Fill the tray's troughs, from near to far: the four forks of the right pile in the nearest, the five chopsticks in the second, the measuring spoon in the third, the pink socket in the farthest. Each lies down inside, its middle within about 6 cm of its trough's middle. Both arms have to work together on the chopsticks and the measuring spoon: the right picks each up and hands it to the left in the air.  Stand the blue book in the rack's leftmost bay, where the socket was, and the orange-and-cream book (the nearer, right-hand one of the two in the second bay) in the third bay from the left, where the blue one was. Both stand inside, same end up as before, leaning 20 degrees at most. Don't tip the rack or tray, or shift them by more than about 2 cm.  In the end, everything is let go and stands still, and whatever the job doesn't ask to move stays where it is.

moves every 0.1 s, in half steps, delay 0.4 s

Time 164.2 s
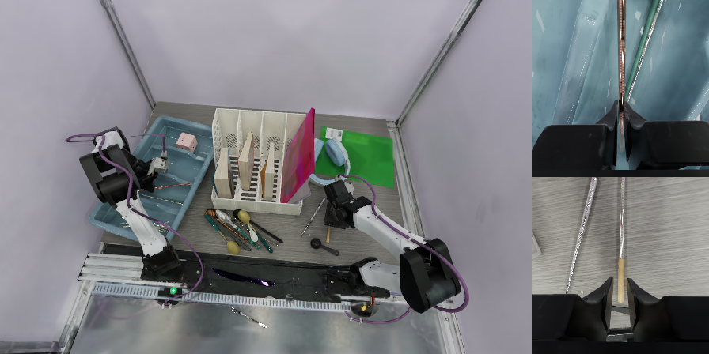C559 R564734346508591540598500479020 L400733376551585486508479403005

L503504467480506501500
L506502467482506499500
L509500473486504498500
L508494480491502498500
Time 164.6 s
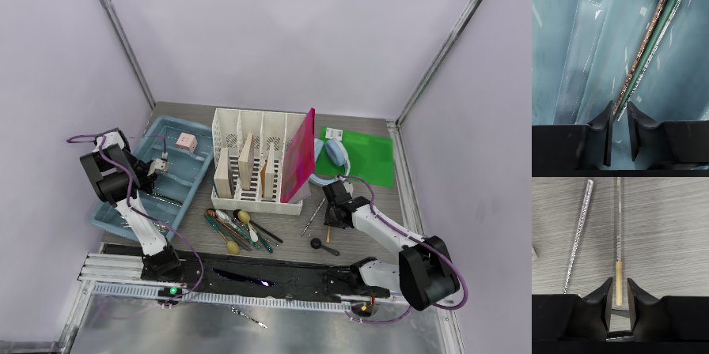C559 R565734346510591541598499479020 L397735377547587486507480402017

L505494488
L504494493
L503496497
hold
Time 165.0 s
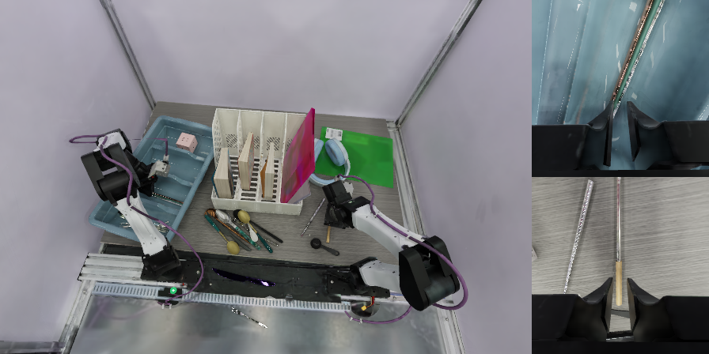C559 R565734346510591541598499479020 L398736374546586479505474404017

hold
hold
R497506494
R495514490
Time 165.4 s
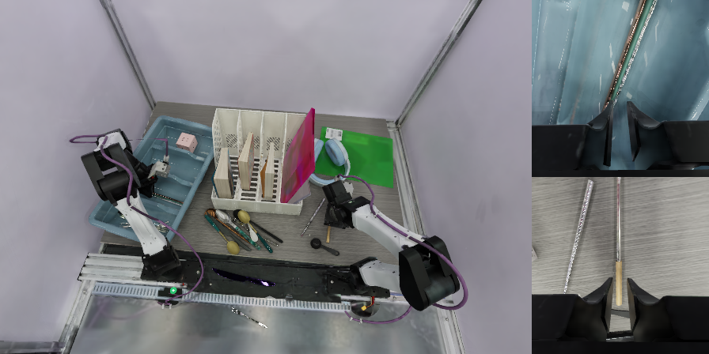C559 R565734346510591541598499479020 L398735373547585477505472404017

R495522490 L499498504
R498528493 L499498504
R500522497 L499498504
R499518501 L502498504
R499516504 L502498504
R499516504 L502498504
